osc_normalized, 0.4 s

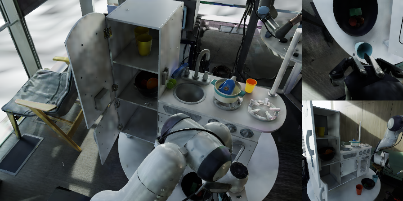R 445 -320 -333, 17 -1 -99, 95 -25 16, 40. Camera -215 -183 853, 68 26 -69, 36 -93 0

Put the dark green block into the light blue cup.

[0.050, 0.225, -0.016, -0.052, 0.040, 0.634, 0.08]
